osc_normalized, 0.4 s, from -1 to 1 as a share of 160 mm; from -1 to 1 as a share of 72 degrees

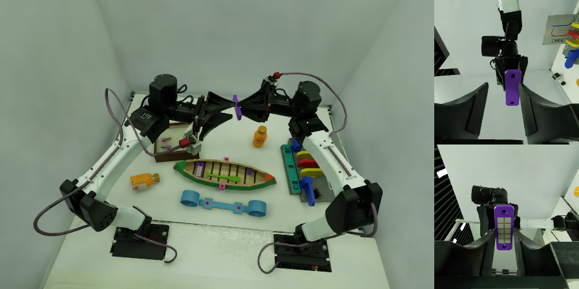R 293 -27 441, 13 99 5, 4 5 -100, 28. L 251 9 460, -11 -99 -7, 3 6 -100, 49. Camera -195 21 944, 56 2 -83, 7 -100 2

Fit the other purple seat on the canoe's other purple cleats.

[-0.032, 0.025, -0.523, -0.289, -0.182, 0.073, 1.00, -0.020, 0.063, 0.007, 0.001, 0.001, -0.010, -0.13]
